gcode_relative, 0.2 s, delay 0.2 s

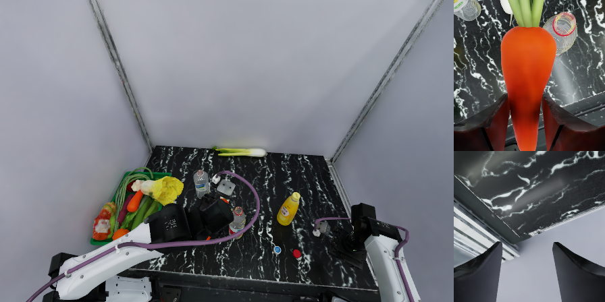R 164 -403 127, 9 -7 -99, 89 -45 11, 52. L 192 88 291, 70 -21 -69, -36 -93 -8, 32. Camera -64 42 868, 70 4 -72, 7 -100 1

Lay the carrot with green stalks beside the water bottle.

T1 G91 G1 X0.0 Y0.0 Z0.0 A0.0 B0.0 C0.0 S52.0
T2 G91 G1 X-2.8 Y-22.4 Z-10.1 A-0.2 B-0.3 C-0.5 S0.0
